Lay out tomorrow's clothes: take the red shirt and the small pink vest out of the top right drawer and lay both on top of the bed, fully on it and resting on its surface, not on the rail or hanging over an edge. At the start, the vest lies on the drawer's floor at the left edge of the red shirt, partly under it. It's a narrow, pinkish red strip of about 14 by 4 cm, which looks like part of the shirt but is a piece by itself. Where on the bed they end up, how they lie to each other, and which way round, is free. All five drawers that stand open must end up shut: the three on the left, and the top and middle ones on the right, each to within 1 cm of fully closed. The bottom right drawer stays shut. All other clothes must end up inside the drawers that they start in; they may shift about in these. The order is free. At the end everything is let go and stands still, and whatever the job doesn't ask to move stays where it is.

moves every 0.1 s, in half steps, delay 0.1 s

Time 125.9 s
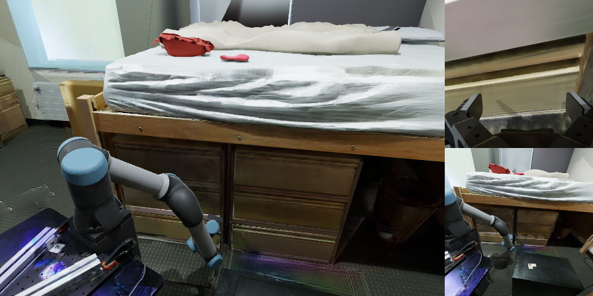C529 R482819558492575566595527482085

R494508503
R494506503
R496506503
R496506503
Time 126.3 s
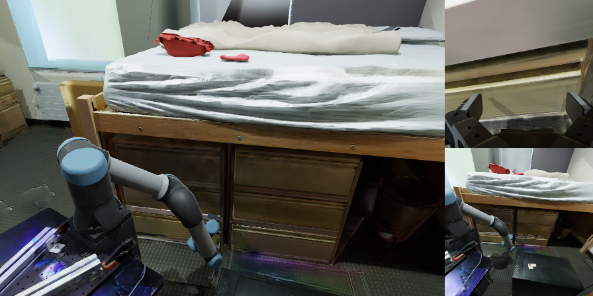C529 R482819559492575566595526482085

R496508503
R496508501
R496506499
R498506498
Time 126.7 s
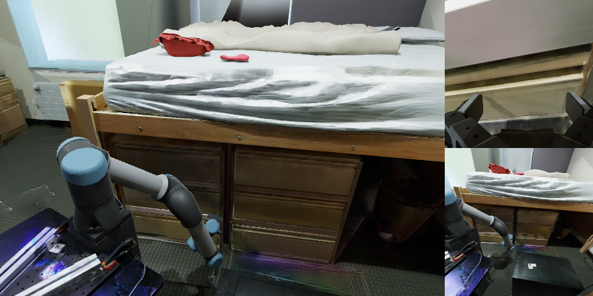C529 R482819560492575566595527482085

R497504496
R497504496
R499504496
R499504496
R499504496
R499504496
R499504496
R499504496
R499504496
R499504496
R501504492
R504502477
R509496454
R513488429
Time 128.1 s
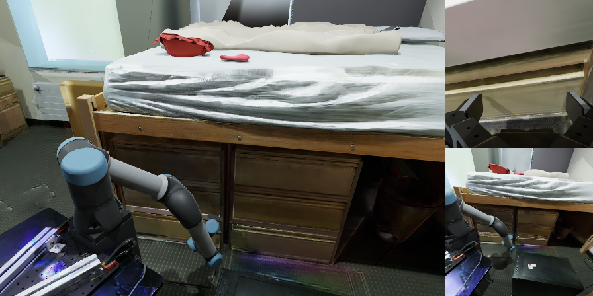C529 R482820559491575566595527482084

R515474406
R514460388
R509444377
R502430372
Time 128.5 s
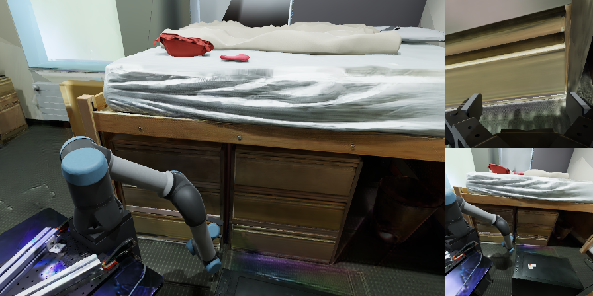C529 R483818549491575566595527482084

R494418373
R489414384
R486418403
R488434427
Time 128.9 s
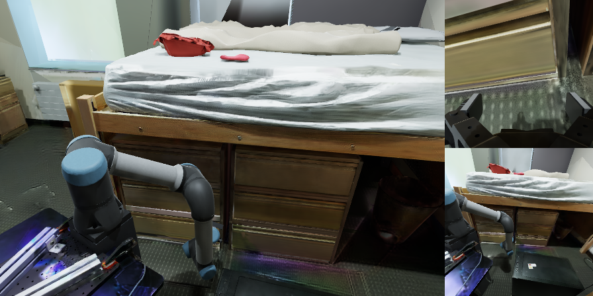C529 R482810534491575565595527482084

R492454453
R498470472
R502482486
R503490493
